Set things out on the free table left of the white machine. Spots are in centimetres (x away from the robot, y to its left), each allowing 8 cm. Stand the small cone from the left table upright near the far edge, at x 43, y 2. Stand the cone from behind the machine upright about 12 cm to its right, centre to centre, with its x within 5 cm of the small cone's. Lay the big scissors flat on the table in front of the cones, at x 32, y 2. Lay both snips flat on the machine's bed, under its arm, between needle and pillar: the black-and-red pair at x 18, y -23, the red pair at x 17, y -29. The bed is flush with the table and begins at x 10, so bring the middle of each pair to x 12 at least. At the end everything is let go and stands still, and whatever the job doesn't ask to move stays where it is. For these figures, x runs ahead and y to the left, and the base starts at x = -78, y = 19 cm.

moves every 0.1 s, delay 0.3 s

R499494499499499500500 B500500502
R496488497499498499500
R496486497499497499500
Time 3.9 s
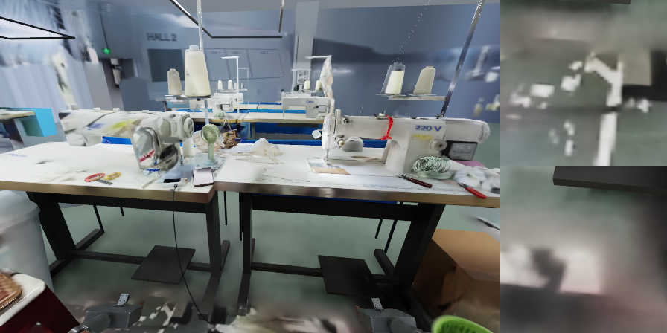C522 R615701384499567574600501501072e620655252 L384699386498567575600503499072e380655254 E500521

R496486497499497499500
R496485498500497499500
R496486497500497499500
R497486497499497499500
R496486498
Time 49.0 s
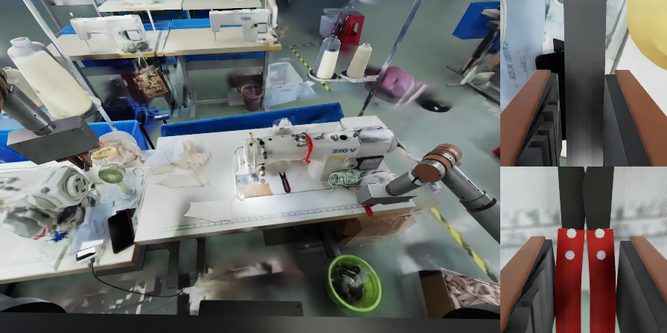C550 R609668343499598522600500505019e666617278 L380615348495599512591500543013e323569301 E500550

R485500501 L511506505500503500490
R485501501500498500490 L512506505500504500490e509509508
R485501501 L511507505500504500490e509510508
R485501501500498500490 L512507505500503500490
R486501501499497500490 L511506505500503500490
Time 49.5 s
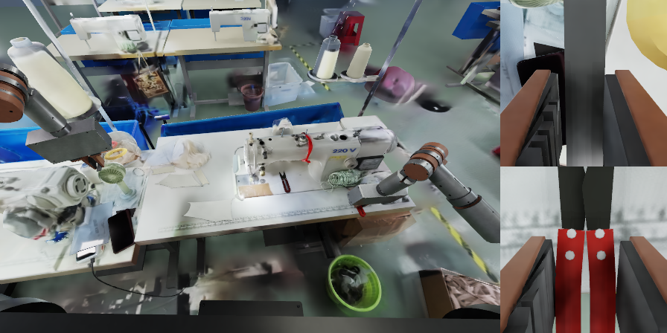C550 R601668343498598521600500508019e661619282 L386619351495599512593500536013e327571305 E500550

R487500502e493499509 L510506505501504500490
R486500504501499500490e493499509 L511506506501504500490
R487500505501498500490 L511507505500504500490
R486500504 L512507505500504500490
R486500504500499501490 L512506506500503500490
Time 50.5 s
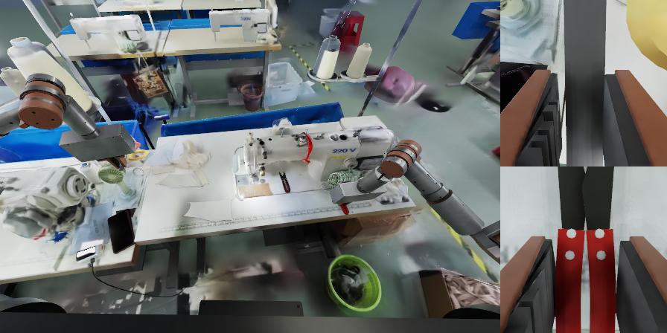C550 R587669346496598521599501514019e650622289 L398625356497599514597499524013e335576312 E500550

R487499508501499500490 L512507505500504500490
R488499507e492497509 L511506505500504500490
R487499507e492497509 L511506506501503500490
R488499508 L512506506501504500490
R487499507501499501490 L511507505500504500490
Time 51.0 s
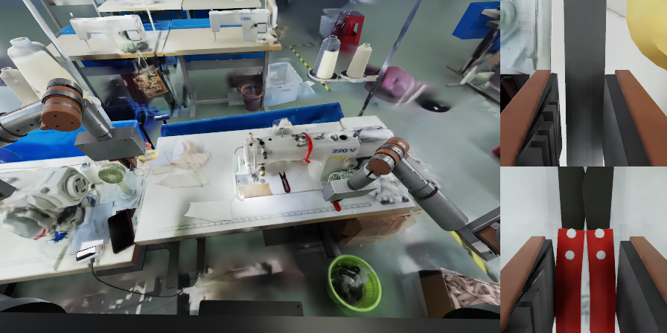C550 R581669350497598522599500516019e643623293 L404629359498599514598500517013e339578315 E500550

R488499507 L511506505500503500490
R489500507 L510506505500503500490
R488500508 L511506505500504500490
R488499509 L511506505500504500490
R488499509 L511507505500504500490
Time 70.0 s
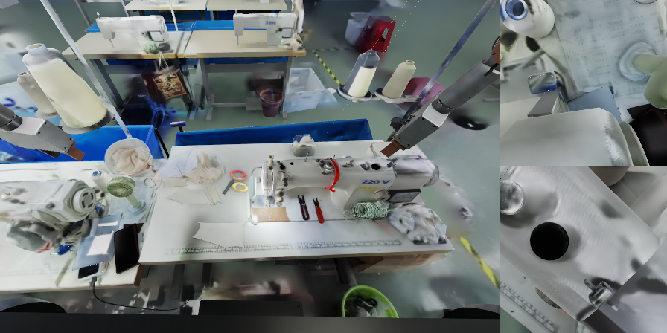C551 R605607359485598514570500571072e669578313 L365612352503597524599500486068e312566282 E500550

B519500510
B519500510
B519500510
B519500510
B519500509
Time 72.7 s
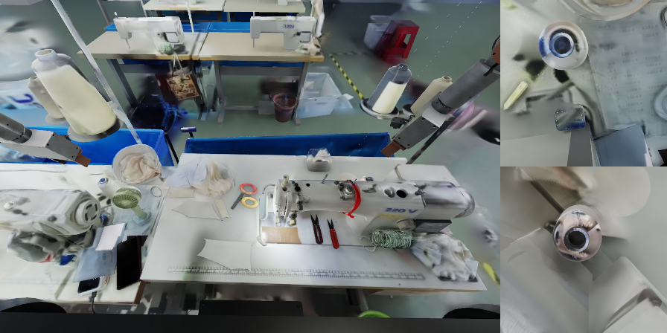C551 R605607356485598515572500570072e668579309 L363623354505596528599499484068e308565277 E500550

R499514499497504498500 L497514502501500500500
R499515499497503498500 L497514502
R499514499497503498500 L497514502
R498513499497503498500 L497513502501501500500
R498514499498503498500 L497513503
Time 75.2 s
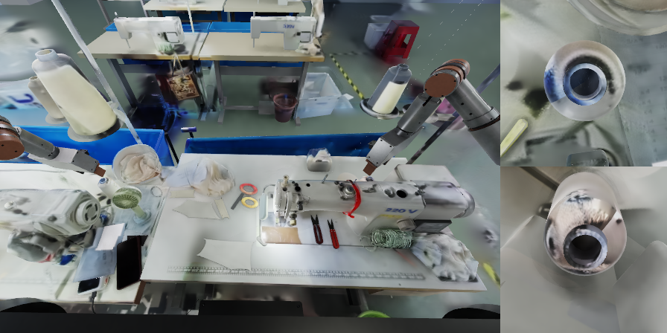C551 R604631355499600501584500555072e660589311 L359645362506596529598499483068e310570278 E500550

R500503499 L500502501499500501500
R500503499 L500502501
R500503500 L500502501
R499502500 L500502501
R499502500500501499500 L500503501
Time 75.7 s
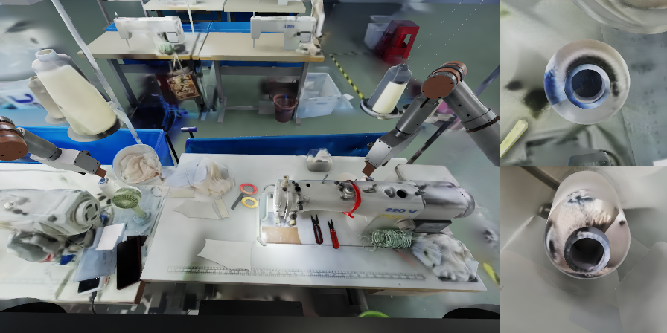C551 R604632355499600500584501554072e660590311 L359647362505596528598500483068e310571279 E500550

R500502500 L500502501
hold
hold
hold
hold
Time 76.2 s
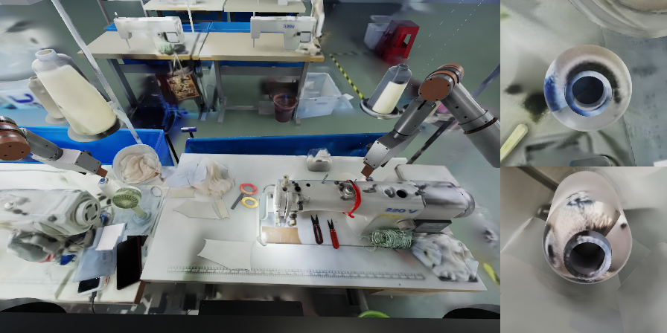C551 R604633355500600500585500553072e659591311 L359648363505596528598500483068e310572280 E500550

R500506500 L500506500
R500511500 L501512501
R501514499 L501514501
R501514499 L501514501
R501514499499500500500 L501514501499500500500
R501514499 L501514501
R501515499 L501514501
R501514499 L501513501
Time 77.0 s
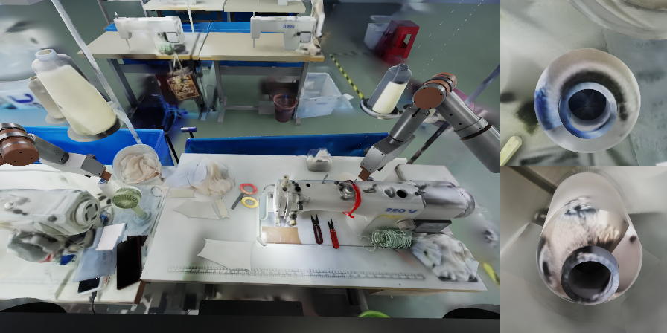C551 R604640355500600500585500553072e660593309 L360655364505596528598500482068e311574280 E500550

R500513500 L501513500
R500513500 L500514500
R500513499 L500514499
R500513499 L500512499
R500511499 L500510499
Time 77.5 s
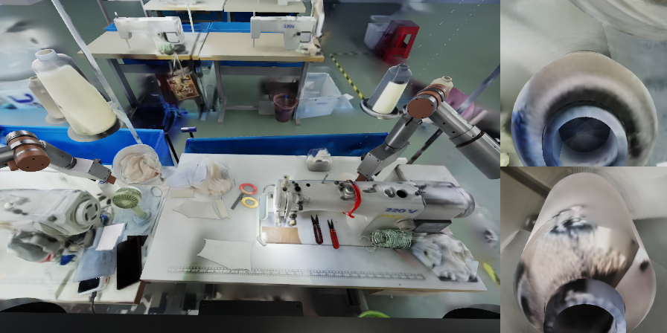C551 R604647355500600500585500553072e660596307 L360662364505596527598500482068e312576282 E500550

R500506499 L500506500
R500504500 L500504500
R500504500 L500504500
R500503500500499501460 L500503500499501500460
R500501500500499501460 L500501500499500500460
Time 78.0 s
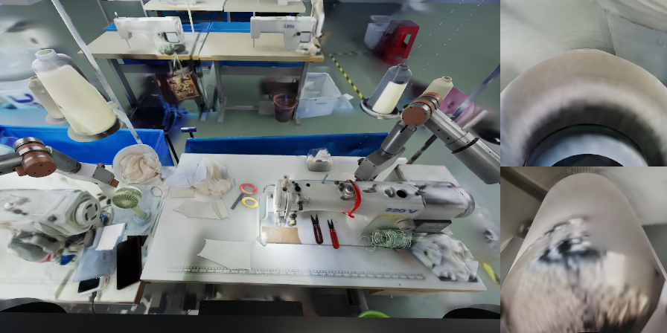C551 R604652355500600500585500553072e660597306 L360666364505596527598500482068e313578282 E500550

R501500500500500500460 L500500500500500500460
R500500500500500500460 L500500500500500500460
R500500500500500500460 L500500500500500500460
R500494500 L500494497
R500488500 L500489494
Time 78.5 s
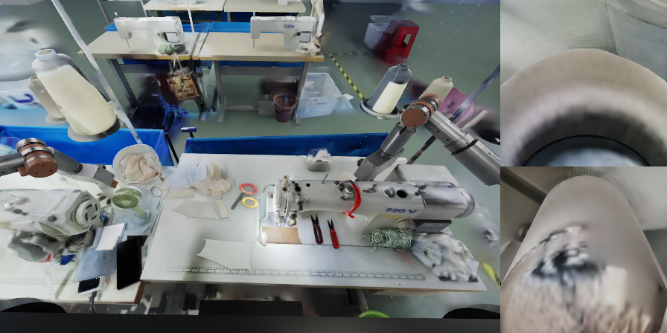C551 R604653355499600500585501553057e661598306 L360667364505596527598500481053e313578282 E500550

R500486500 L500487494
R500487501 L500487494
R500487501 L500487494
R499488501 L499489495
R500493501 L500494498
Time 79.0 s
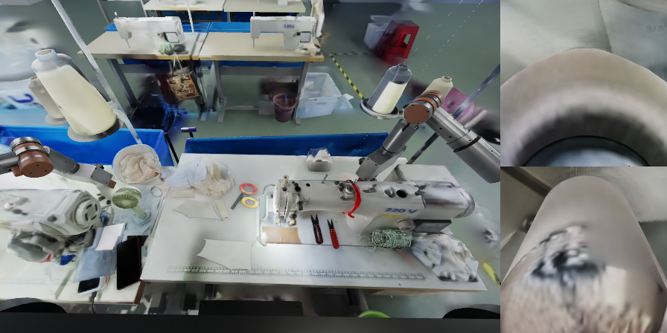C551 R604649354500600499584501554057e661596306 L361663361505596526598500481053e312576281 E500550

R500498500
Re497504500
Re497504500
hold
hold
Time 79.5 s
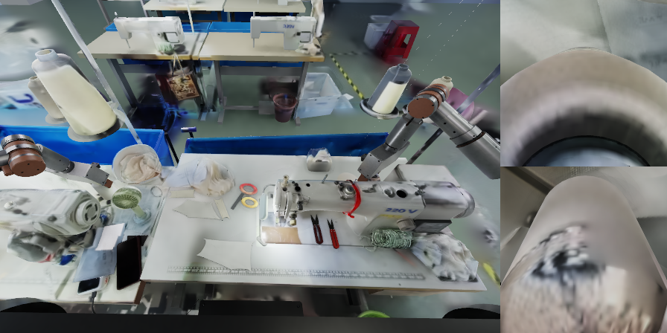C551 R604645355499600499585501553057e660595307 L360660360505596526598500481053e311574279 E500550

hold
R498498502 L501494498
R495497502 L503489497
R494497503500499500490 L504487497
R494497503 L504486496
R494497503500499500490 L503486496
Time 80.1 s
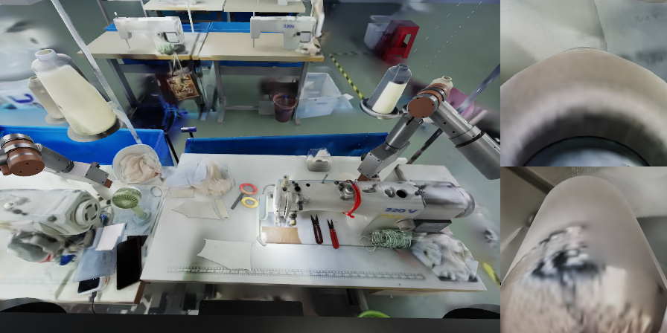C551 R603645355499600499584501554057e659596308 L361658359505596526598500481053e311574279 E500550

R494497503500498500490 L503487497
R494497503 L504487497501501500490
R495497502 L504488497
R494498502500499500490 L504487497
R494499503 L504486498
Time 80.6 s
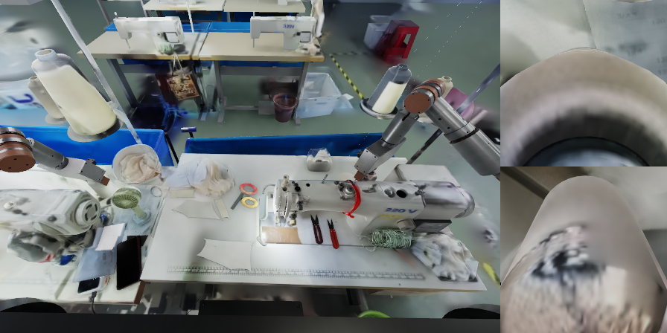C551 R600643357499600500583501555057e656596310 L363651357506596527598500480053e310572278 E500550

R493499503500499500490 L505486498
R493499503 L505487498
R494499503500498500490 L504487498
R494499503 L505487498501501500490
R493499503 L505486498
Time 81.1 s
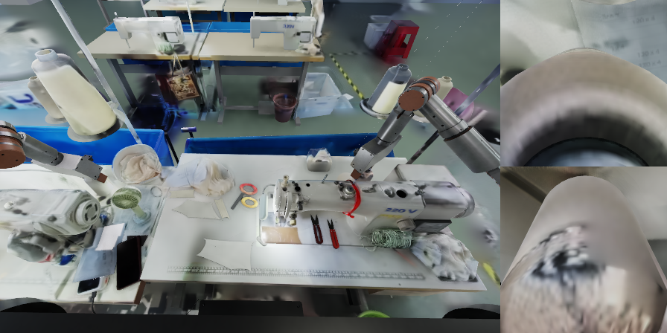C551 R597643358499600500583501556057e653596312 L365645355505596527598500480053e310571278 E500550

R493499502500499500490 L504487497
R494500502 L505487499
R494500503500498500490 L505487500
R493499503 L506487500
R493499502 L505487500501501499490
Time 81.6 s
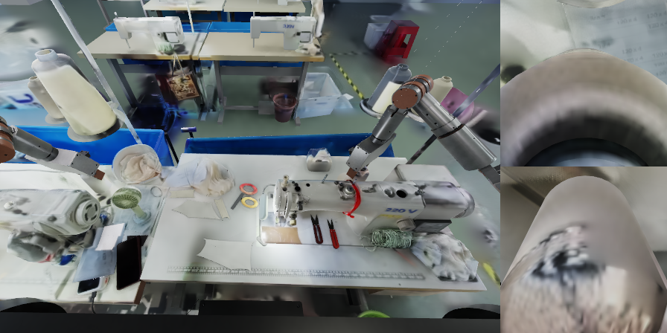C551 R594642360499600499581501558057e650596314 L367638354505596527598501479053e310570278 E500550

R493500502500498500490 L505487501
R493500502 L505487500e503505505
R494500502 L506487500e503506506
R494500502500499500490 L506488500
R494499502 L506488502
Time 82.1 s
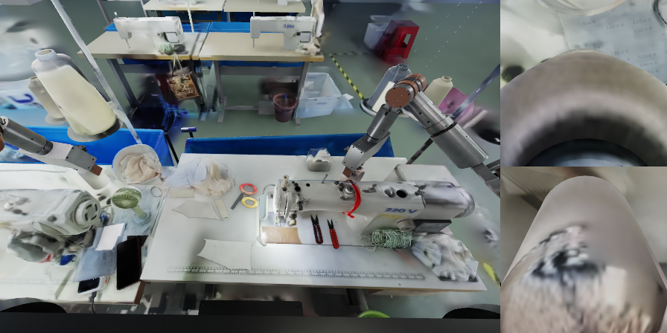C551 R590642361500600499579501561057e647596316 L369630354506596528598500479053e310570280 E500550

R493499502500498500490 L508487503500501500490
R493500502 L509487503
R493500502500498500490 L509488503
R493500502 L508488503501501500490
R493500502 L508487503
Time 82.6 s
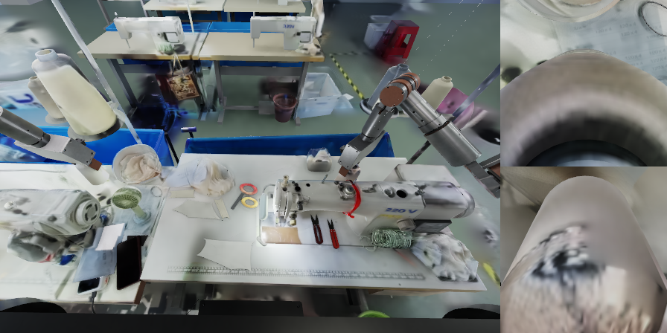C551 R587642362500600499578501563057e644596317 L373624354506596528597500478053e312572284 E500550

R493500502500498500490 L508488503
R494500502 L508489503500501500490
R493500502 L510492503
R493500502500499501490 L513494503501502500490
R493499502500498501490 L514495502
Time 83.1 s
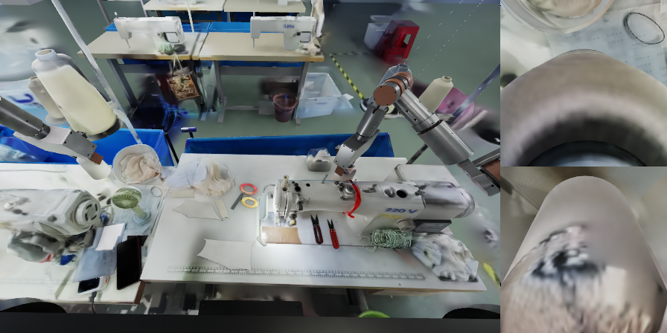C551 R584643363500600499576501565057e641596319 L377618355506596528597500476053e315573289 E500550

R494500501 L513495502500502500490e509508512
R493500501500498500490 L513495502e510508513
R493500501 L514498503500502499490
R493500502 L513501504500503499490
R493500502500498500490 L513502503
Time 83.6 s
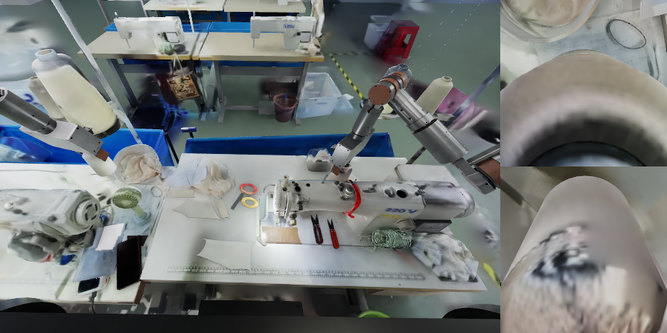C551 R581643364500600499574501567057e638596320 L384616356507596528596500474053e319574295 E500550

R493500502 L514502503500502500490
R493500502500498500490 L514501503500503500490
R493500501 L514501503500503500490
R493500501 L514502503500503500490
R494500501500498500490 L513502503
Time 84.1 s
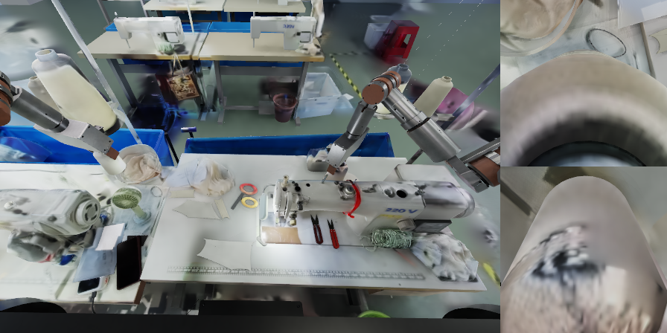C551 R577643365500600499572501569057e635596321 L391617358509596528595500469053e323576301 E500550

R494499502 L513502503500503500490
R493499502 L514503504500503500490
R493500502500498500490 L513503503500503501490e512507510
R493500501 L513503503e512508510
R493500501 L514504503500503500490
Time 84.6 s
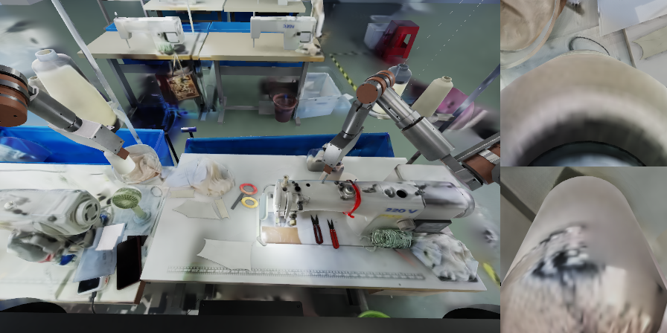C551 R574643366500600499571501571057e632596322 L398618360511596527594500465053e328578306 E500550

R493500502500498500490 L514504503499503500490
R493500502 L514503503500503500490
R493500501 L513503503
R493500501500498500490 L512503503500503500490
R493500502 L513504503499503500490
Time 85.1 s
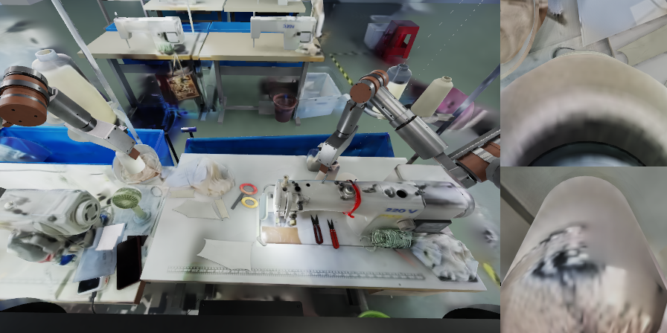C551 R571643367500600499568501573057e628595323 L405620361511596527592500461053e334581310 E500550

R493500502 L514504504500503500490
R493500501500498500490 L514504503
R493500501 L513503503500502500490
R493500502500498500490e491503500 L513503503500503500490
R493500502 L513504503500503500490
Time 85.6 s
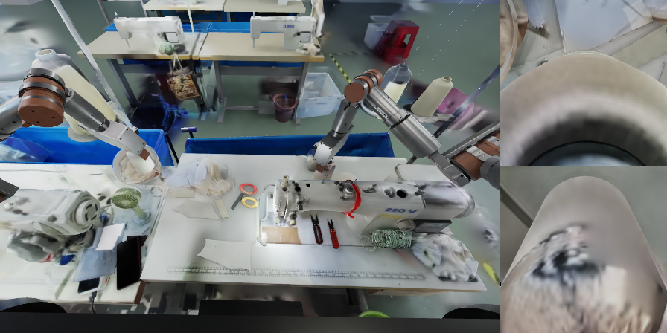C551 R567643368500600499566501575057e625595324 L412622363512596526590500457053e338582314 E500550

R493500501 L513504503500503500490
R493500501500499501490 L513503503
R493500501500498500490 L513503503500502500490
R493500501 L514503503500503500490
R493500502500498500490 L514504503500503500490
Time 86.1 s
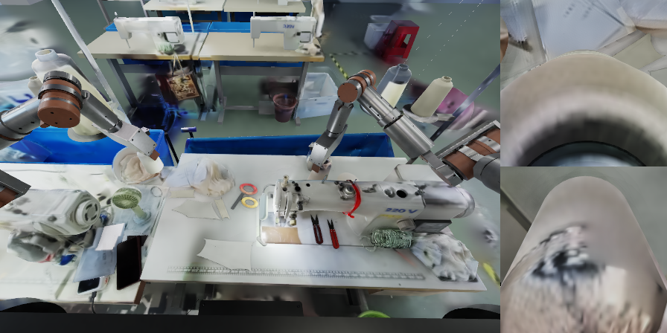C551 R564644368500600499564500577057e621595325 L419624364513596525588500453053e343583317 E500550

R493500501 L513504504500503500490
R493499501500498500490 L513504504
R493500501 L514504503500503500490
R494500502500499500490 L512503502500503500490
R493500502500498500490 L512503503500502500490
